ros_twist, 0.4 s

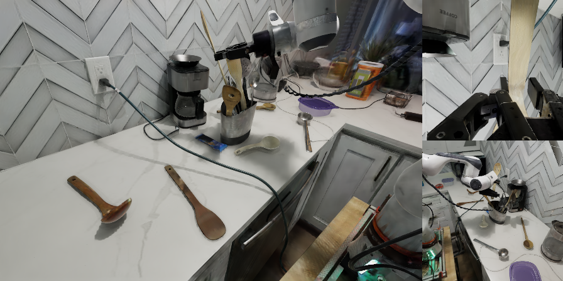R 603 138 332, 62 72 -31, -75 66 2, 26. Camera 59 598 465, 65 -54 -54, -61 -79 5

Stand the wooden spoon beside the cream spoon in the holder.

twist: {linear: {x: -0.017, y: -0.023, z: -0.082}, angular: {x: 0.00, y: 0.00, z: 0.00}}
gripper: {position: 0.000}
